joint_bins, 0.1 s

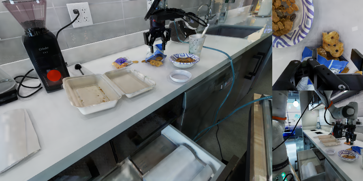R joints -17 14 3 -116 -2 130 18, 566 -148 82, -4 -1 -100, 52 85 -3, 61. Camera 239 466 301, 52 -65 -56, -81 -58 -8

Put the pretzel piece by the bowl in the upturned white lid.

128 128 128 128 128 128 128 188
